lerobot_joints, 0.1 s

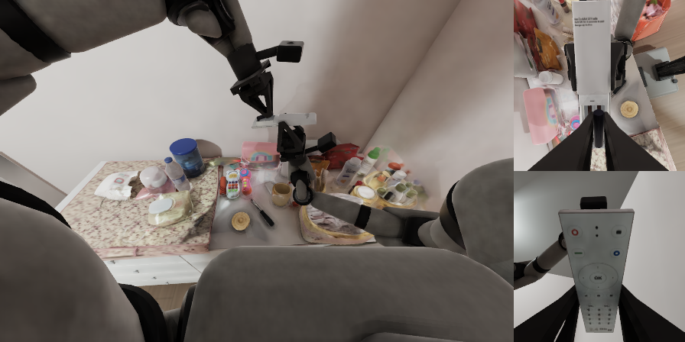R joints -19 35 -57 -108 74 -67 -55, 420 -9 417, 5 43 90, 97 -25 7, 37. L joints -79 59 -46 -123 32 37 -78, 424 33 441, -5 -46 -88, -96 27 -9, 10. Torso joints 704. Base. Camera 65 60 604, 70 0 -72, 0 -100 1
{"right_j1.pos": -19.0, "right_j2.pos": 35.3, "right_j3.pos": -57.0, "right_j4.pos": -108.3, "right_j5.pos": 73.6, "right_j6.pos": -67.3, "right_j7.pos": -55.3, "right_grip.pos": 41, "left_j1.pos": -78.9, "left_j2.pos": 59.1, "left_j3.pos": -46.0, "left_j4.pos": -122.8, "left_j5.pos": 32.3, "left_j6.pos": 37.0, "left_j7.pos": -78.1, "left_grip.pos": 11, "t1.pos": 704.1, "forward.pos": 0.0, "left.pos": 0.0, "turn_left.pos": 0.0}

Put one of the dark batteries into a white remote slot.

{"right_j1.pos": -19.0, "right_j2.pos": 35.3, "right_j3.pos": -57.0, "right_j4.pos": -108.3, "right_j5.pos": 73.6, "right_j6.pos": -67.3, "right_j7.pos": -55.3, "right_grip.pos": 0, "left_j1.pos": -78.7, "left_j2.pos": 59.3, "left_j3.pos": -46.1, "left_j4.pos": -122.9, "left_j5.pos": 32.3, "left_j6.pos": 37.0, "left_j7.pos": -78.0, "left_grip.pos": 27, "t1.pos": 704.1, "forward.pos": 0.0, "left.pos": 0.0, "turn_left.pos": 0.0}
